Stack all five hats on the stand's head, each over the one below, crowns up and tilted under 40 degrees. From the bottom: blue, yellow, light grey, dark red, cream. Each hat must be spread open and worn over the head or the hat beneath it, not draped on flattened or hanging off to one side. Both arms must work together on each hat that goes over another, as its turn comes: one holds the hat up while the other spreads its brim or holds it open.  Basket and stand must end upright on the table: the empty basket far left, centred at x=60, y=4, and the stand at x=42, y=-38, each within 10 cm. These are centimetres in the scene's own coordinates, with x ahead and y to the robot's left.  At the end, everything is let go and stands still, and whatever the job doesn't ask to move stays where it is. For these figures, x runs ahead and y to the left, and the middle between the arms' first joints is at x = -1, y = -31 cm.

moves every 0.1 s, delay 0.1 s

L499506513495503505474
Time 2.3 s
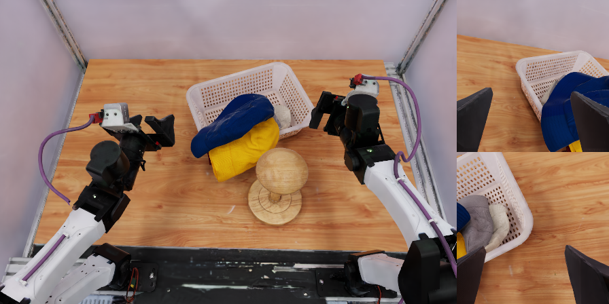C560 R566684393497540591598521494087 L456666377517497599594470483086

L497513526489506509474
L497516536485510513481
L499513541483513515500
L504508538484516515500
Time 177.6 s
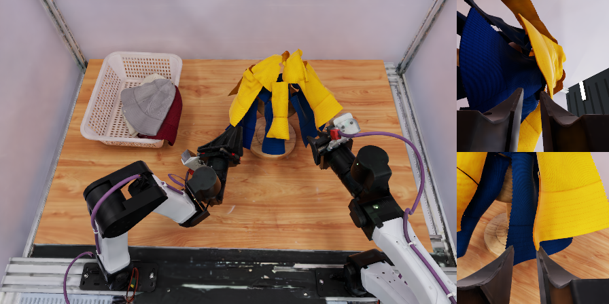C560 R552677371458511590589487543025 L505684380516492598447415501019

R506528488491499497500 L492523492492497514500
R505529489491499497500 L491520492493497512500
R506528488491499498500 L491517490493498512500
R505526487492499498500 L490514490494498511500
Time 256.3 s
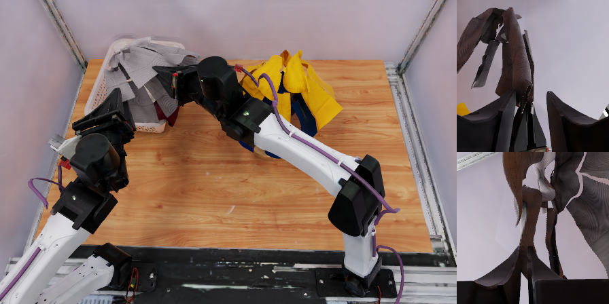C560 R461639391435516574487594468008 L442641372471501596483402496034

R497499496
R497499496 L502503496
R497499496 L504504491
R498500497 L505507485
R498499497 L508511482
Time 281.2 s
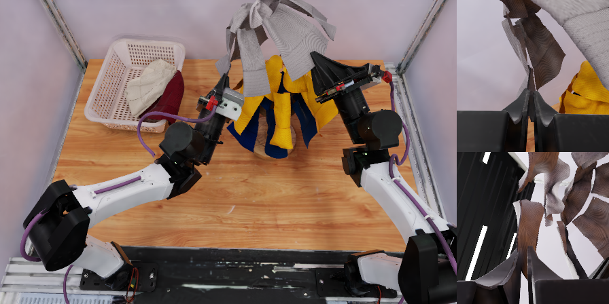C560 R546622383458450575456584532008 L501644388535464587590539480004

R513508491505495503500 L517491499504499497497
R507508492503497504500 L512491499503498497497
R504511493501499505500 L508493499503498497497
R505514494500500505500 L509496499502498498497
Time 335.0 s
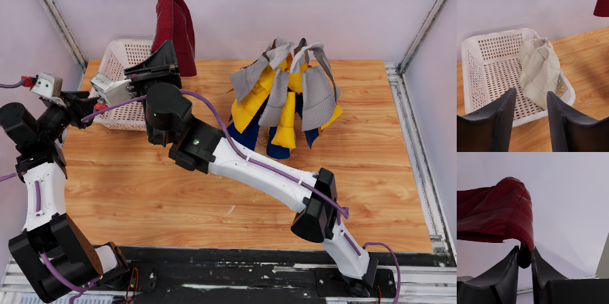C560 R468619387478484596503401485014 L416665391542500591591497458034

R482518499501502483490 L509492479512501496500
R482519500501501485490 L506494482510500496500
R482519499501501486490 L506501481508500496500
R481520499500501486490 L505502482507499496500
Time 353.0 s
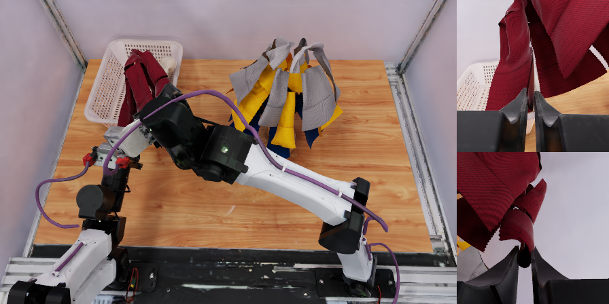C560 R468634369452528583476405518013 L440673372519464591598506482007

R508485508505505506490 L501514496498502505494
R509486508504505505490 L502514496498502504494
R509486508504505505490 L501513496498502504494
R510486507504505504490 L502513496498502504494
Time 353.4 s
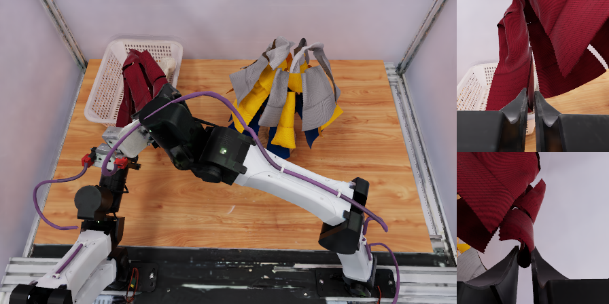C560 R467634370452527583477404517013 L440673372520464591598507481007

R510487507503505504490 L501512497498501503494
R510486506503505505490 L501510498498500503494
R509485505503504505490 L501507499
R507486504502503505490 L500506500
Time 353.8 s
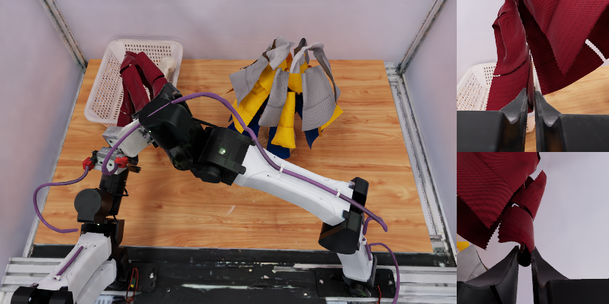C560 R468634371454525585478404516013 L441674371522463590598510481007

R505489502501501504490 L500508501
R502491499501500503490 L500509502497500500494
R501492497500499503490 L499509502496500499494
R500492497500499503504 L499508503496499499494
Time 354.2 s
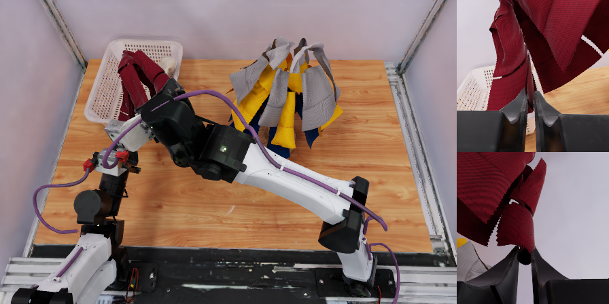C560 R469633372456524587479404516013 L441673370523462590597511480007

R500492497500499503500 L499508503496499499494
R500492497 L498507503497499499494
R500492497501499502490 L499506502
R500493497 L499506502
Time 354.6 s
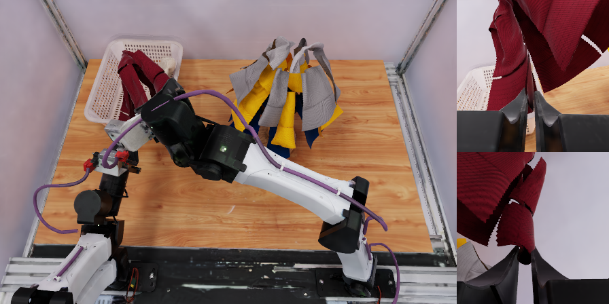C560 R469633372456524587479404516013 L441673370523462590597511479007

R500493497500499502504 L499505501
R500493497 L499505501
R500494497500499502490 L498505501
R500497498 L499506502497499499494
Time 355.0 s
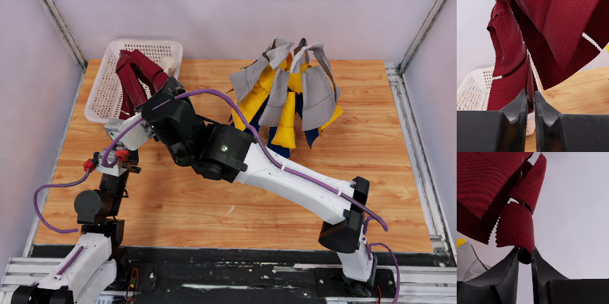C560 R470632372456523587480403515013 L441673370523462589597511479007

R499499498 L499507502496499499494
R499499498500499501504 L499507502496499499494
R499499498 L499507502496499499494
R499499498500499501490 L498507502497499499494
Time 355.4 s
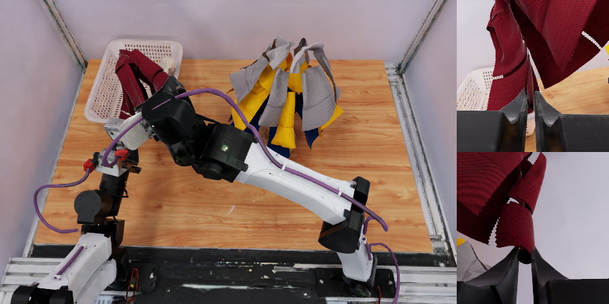C560 R470632372456523587480403515013 L442673370524462589597511479007

L498506502497499500494
L497506502497499500494
R499499499500499501504 L497506502
L497506502497499500494
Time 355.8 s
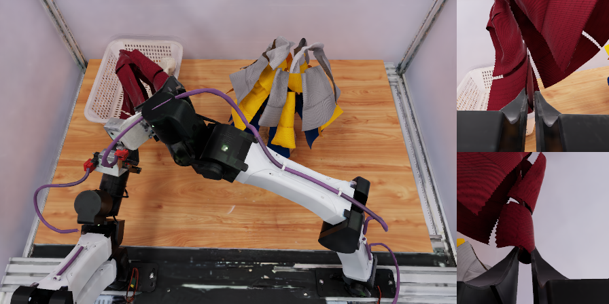C560 R470632372456523587480403515013 L442673370524462589597511479007

R499499499500499501490 L498505502
R499500499 L498505502
R500499499500499501504 L497505502
R500500499 L497505502
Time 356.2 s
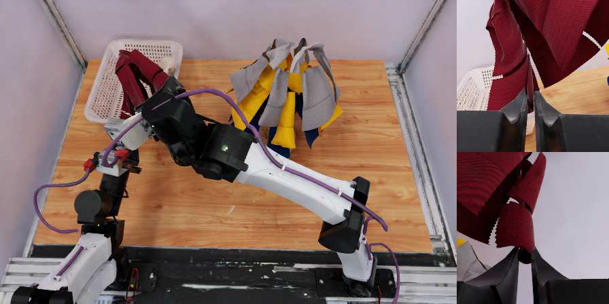C560 R470632372455523587480403515013 L442673370524462590597511479007

R500499499500500501490 L497505502
R500499499 L498504502
R501498498500500500504 L498503501
R501498498 L497503501
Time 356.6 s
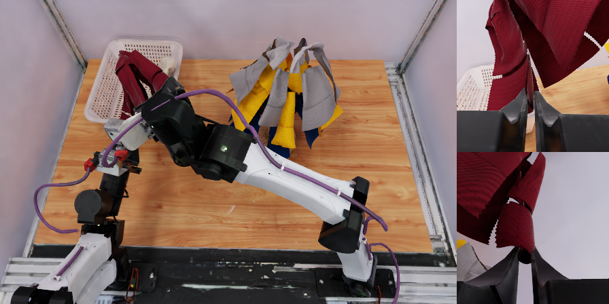C560 R469632372455523587480403515013 L442674370524463590597511478007

R501498499500500500490 L497503501
R501498499 L497503501
R501498499500500500504 L498503502
R511491498501501507500 L496488503499500507494
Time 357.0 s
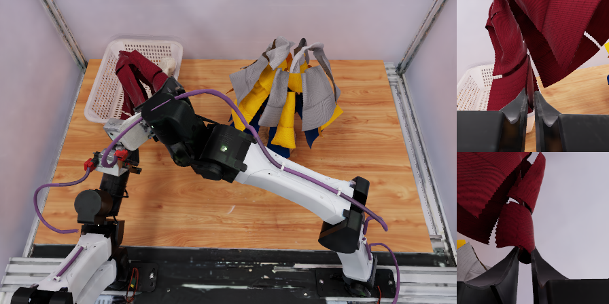C560 R469632372455523587480403515013 L442674370524463590597511478007

R521485498501502514490 L495473505500501514494
R522484498501502515490 L495470505500501515494
R525481500502503519504 L498463507501502519494
R523487503501503520500 L499467508499503522495
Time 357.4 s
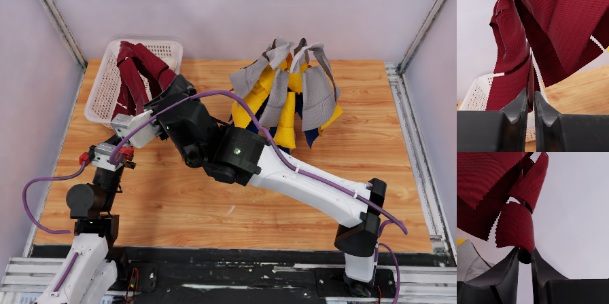C560 R475628370454517587491401515013 L441665371528463589596519478006

R517495506501503517490 L497478508497501520495
R518493505501503518490 L496472507499501521495
R518491503501503520504 L496468506500501523495
R516493504501503518500 L495470506501500520495
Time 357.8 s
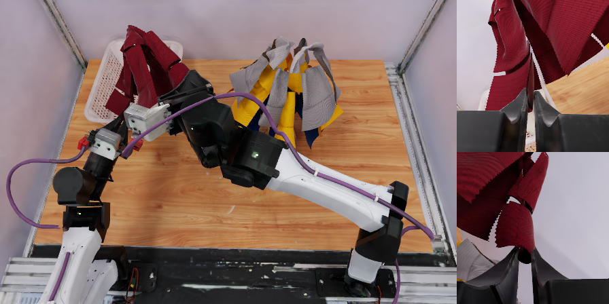C560 R482624370454507589511402514013 L441655372539471588589537473006

R517492504501503519490 L495464506502500521495
R516495505501503518490 L496468507502500520495
R515497506501504518490 L496468508502500521495
R511498506500503514490 L494475507503499516495
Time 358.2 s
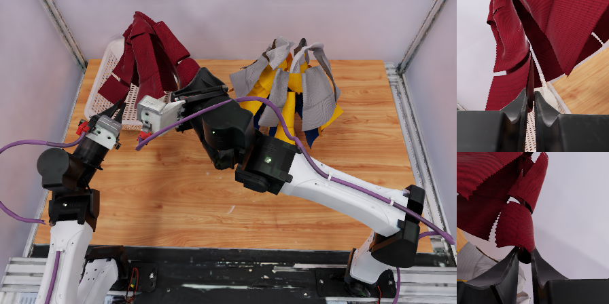C560 R486621370455500589526404513013 L442646373545477586581550470006

R508498506500503512490 L494477506504498514495
R507500506500503511490 L493479505505498513495
R508500506500504511490 L493475506506498513495
R509498506501504511490 L493473505507498512495
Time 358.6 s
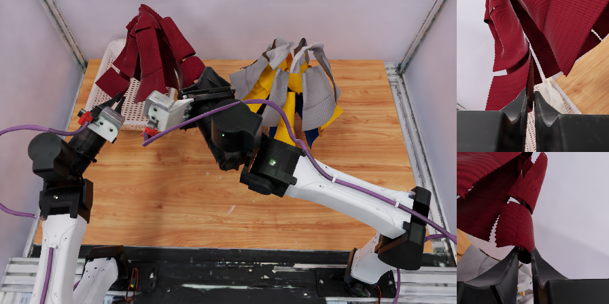C560 R488621370457495590536408512013 L443642374550485585574558467006

R509498506501503510504 L493474505508497510495
R508499506501503509490 L493475505508497510495
R508498506501503508495 L493475505508497509495
R508497506501503508495 L492473505509497509495
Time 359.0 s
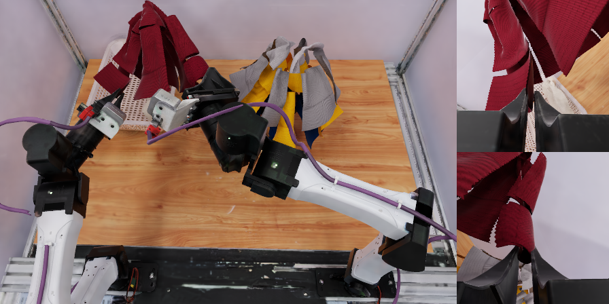C560 R489620369457493590541410512013 L443640374551488585571562466006

R508498507501503507495 L492473505509497508495
R507499507500503506490 L492476505509497507495
R506500507500503505490 L492478505509497506495
R506500507500503504490 L491479505509496505495
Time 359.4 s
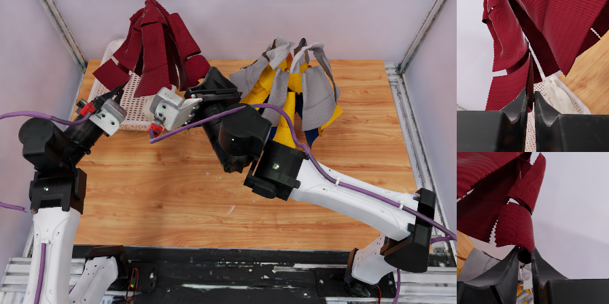C560 R490620369458491590545411512013 L443638374553490584568565465006

R505500507500503504490 L491479504510496505495
R505500507501503503490 L491479504510496504495
R505499507501503503490 L491478504510496504495
R505499506501503503490 L491478504510496504495
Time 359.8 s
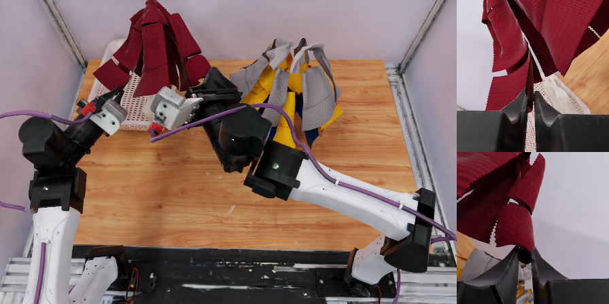C560 R490620369458491590546412512013 L443638374553491584567565465006

R504498505501503502490 L491478504510496504495
R504497504500502502490 L491478504510496504495
R504497504 L491478504510496504495
R503497503 L491478504510496504495
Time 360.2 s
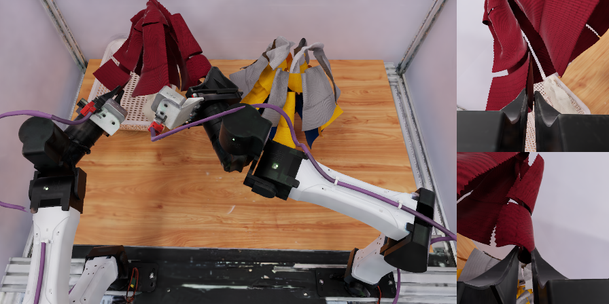C560 R491620370459490591546412511013 L443638374553491584567565465006

R503497503 L491478504510496504495
R502497502 L491478504510496504495
R502497502 L491478504510496504495
R502497502 L490478504510496504495
R502497502 L490478504510496504495
R502497502 L490478504510496504495
R502497502 L490478504510495504495
R502497502 L490478504510495504495
R502497501 L490478504510495504495
R502497501 L490478504510495504495
R502497501 L490478504510495504495
R500500500500500500490 L500500500500500500495
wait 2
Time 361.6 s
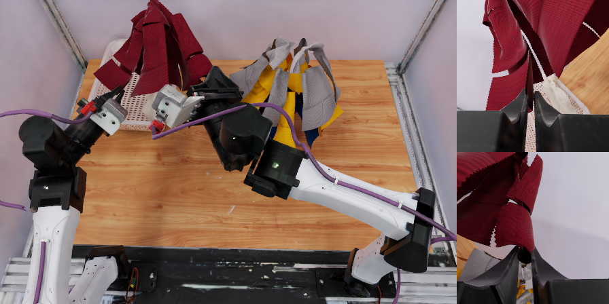C560 R491620370459490591547412512013 L444639374554492584567564463006

L498495501
L497493501504498501495
L496492502504498501495
L496492502505498502495
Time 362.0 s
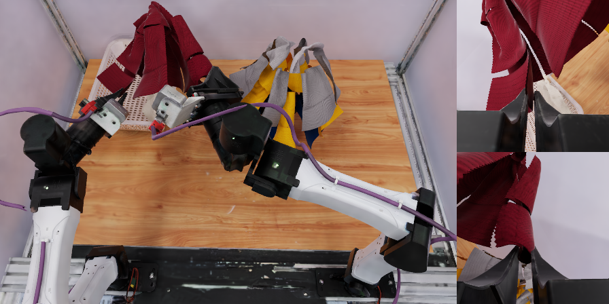C560 R491621370459491591546412512013 L444640374555494583567562460006

L496492502505498502495
L496492502505498502495
R506497498503500505490 L498481502508498506495
R512495496506500510490 L501470502510498511495
R516493495508501514490 L503459503513498515495
R520486492511500517490 L504447503518498519495
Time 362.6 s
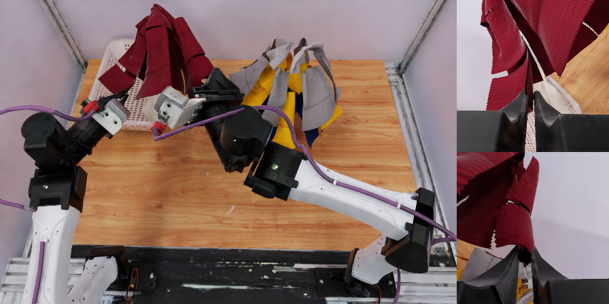C560 R492622371460488591549414510013 L445640374556497583565563459006

R519483491512500518490 L503442502521498520495
R518485492512500518490 L502443502521497520495
R516487493512500517490 L502443502521497520495
R515487494513500517490 L502442502521496520495
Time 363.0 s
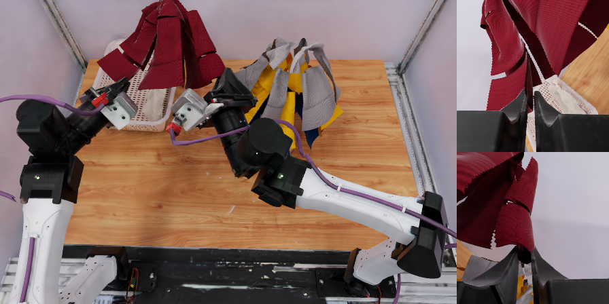C560 R498619370465473590565424502013 L449629374559499581552577463006

R511489494510500512490 L499451501519496516494
R510490494510499511490 L497452500519495515494
R508491494509499510490 L496453499519495513494
R508492495509499510490 L496451499519495513494
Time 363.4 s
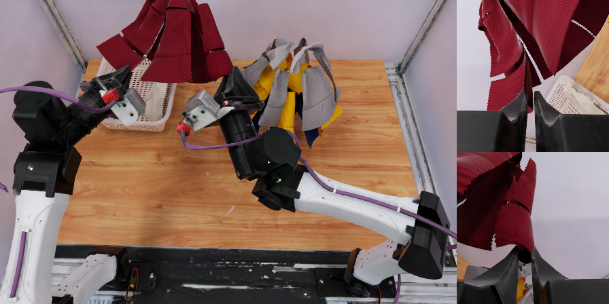C560 R500618369470464588573431497013 L452623375560501580543584466007

R506491496508499508490 L494455500518495510494
R505493496508499506490 L493457499518494509494
R503495497507499505490 L492460499517494508494
R503496498508499505490 L492459499517494508494
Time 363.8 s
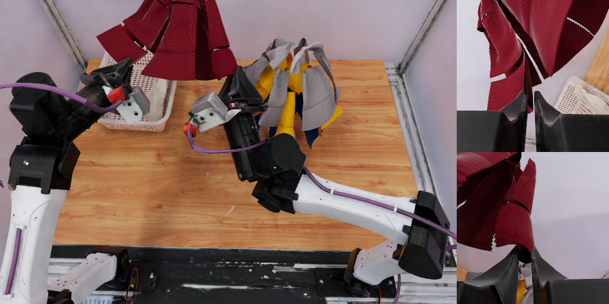C560 R502616368473458587578437494013 L454619375562502579536589470007

R502495498507499505490 L491458500517493507494
R501496499507499505490 L490459500517493507494
R500497499507499505490 L489459500516492507494
R499499499507499504490 L488460500516492506494
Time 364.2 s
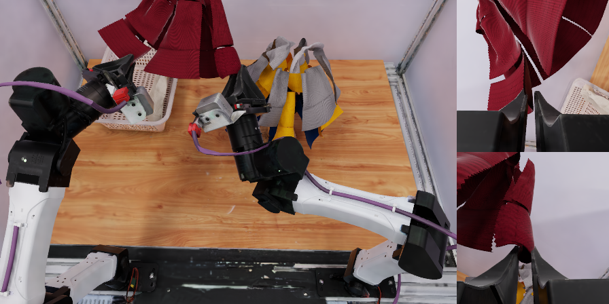C560 R504615368476454586581442492014 L456616374563502577531591473007

R498501500506499503490 L486463500515491505494
R496502501505499501490 L485467500514491503494
R495502501505499500490 L484468500514491502494
R495503501505499500490 L483468500514491502494
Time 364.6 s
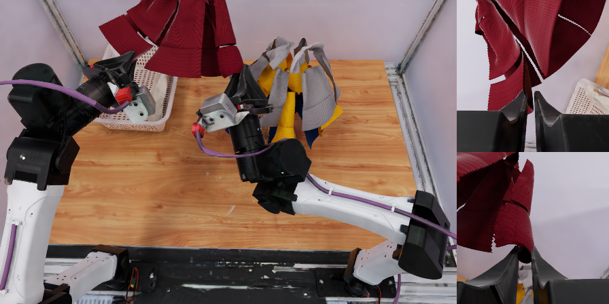C560 R505614368477452585583444491014 L457614374564503577528593474007

R495503501505499500490 L483467500514491502494
R495503501505499500490 L483467500514491502494
R495502501504499500490 L483467500513491501494
R495502501504499499490 L483467500513491501494
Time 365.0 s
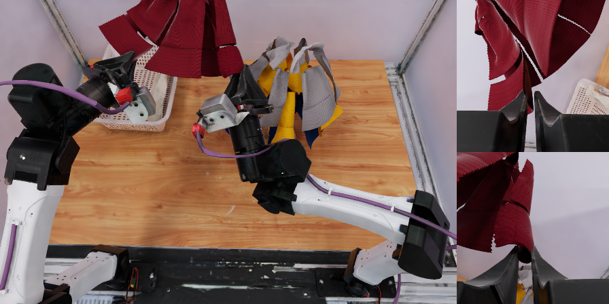C560 R505614368478452585583445491014 L457614374564503577527593474007

R494502501504499499490 L483467500513491501494
R494502501504499499490 L483467500513491501494
R495502501504499499490 L483467500514491501494
R495502501504499499490 L483467500514491501494
R494502501504499499490 L483467501514491501494
R500500500500500500490 L500500500500500500494
hold
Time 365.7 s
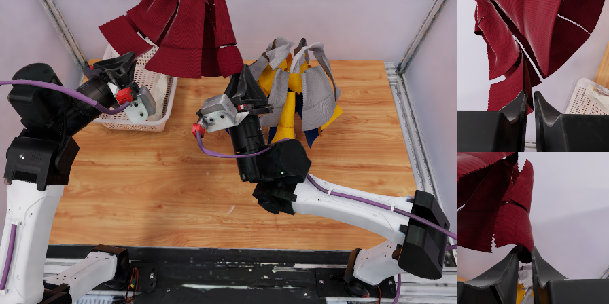C560 R505614368478452585583445491014 L457614374564503577527593474007

hold
L498493501503499500494
R499498499 L497489500505499500494
R499497499 L497488500506499500494
